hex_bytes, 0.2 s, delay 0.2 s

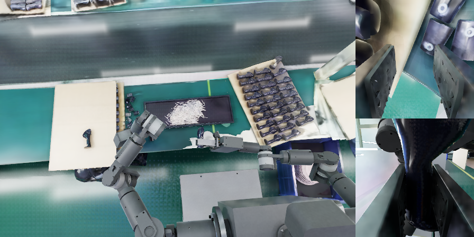R 95 945 161, -98 -19 6, -19 98 1, 17. L -243 1106 179, -38 90 -20, 81 43 41, 29. Camera 1139, 0 96 27, 100 0 0

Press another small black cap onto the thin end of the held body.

800800800800800800FFF812813801800800800AB3
